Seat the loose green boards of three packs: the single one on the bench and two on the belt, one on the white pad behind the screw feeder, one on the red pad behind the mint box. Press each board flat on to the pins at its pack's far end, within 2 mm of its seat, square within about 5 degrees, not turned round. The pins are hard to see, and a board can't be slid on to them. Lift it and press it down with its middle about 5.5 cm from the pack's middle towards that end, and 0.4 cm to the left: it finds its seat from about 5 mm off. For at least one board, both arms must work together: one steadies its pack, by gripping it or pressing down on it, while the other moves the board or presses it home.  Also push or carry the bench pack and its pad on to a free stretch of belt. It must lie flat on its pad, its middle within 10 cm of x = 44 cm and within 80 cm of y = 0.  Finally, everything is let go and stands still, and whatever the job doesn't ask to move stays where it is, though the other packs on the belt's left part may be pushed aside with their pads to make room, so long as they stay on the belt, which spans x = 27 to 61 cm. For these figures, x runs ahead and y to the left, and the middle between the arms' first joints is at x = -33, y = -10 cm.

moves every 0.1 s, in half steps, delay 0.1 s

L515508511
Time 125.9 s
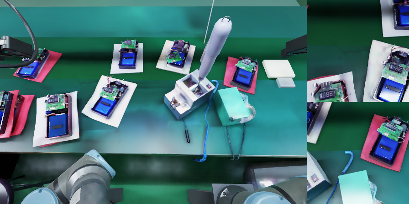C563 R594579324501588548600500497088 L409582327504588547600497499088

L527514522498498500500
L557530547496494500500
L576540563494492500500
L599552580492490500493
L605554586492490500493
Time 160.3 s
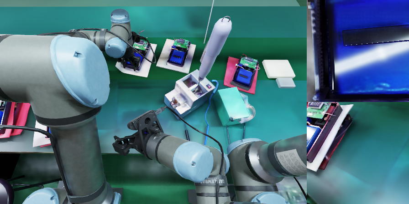C563 R473638293439565545574528560088 L465680397500600500594499467059

hold
L500486496
L497468490
L493430480502500500500
L490404473504500500500
L491374479512502497500
L493362486518504493500
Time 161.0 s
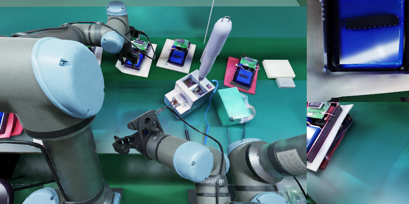C563 R473638293439565545574528560088 L464668393501600501594500467059

L498354500525504490511
L502352506529504488511
L505352512533504488519
L505352514533506488509
L505368512529506488514
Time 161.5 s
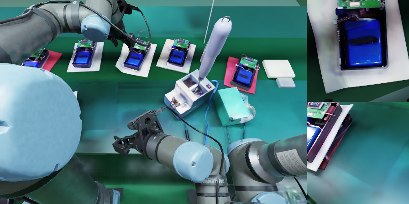C563 R473638293439565545574528560088 L464634394509597522593500463075

L505382512525504490506
L502416508518502493508
L500438506514502495500
L498470504508502498500
L498484502
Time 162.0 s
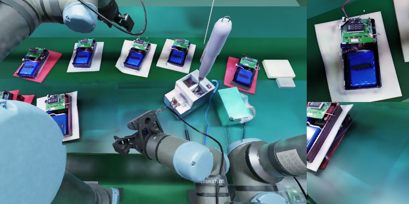C563 R473638293439565545574528560088 L465614396516592537592500461087

hold
hold
hold
hold
hold
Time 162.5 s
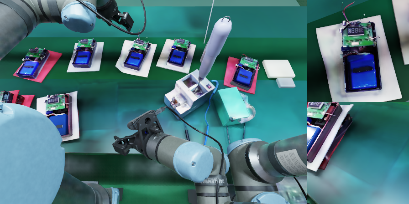C563 R473638293439565545574528560088 L465613396516591538592500460087

hold
hold
hold
hold
hold
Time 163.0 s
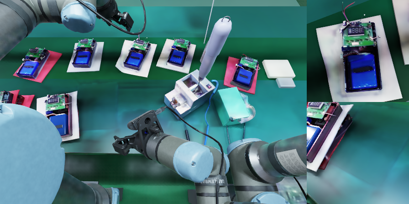C563 R473638293439565545574528560088 L465613396516591538592500460087

hold
hold
hold
hold
hold
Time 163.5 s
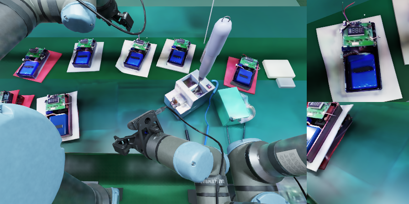C563 R473638293439565545574528560088 L465613396516591538592500460087

done
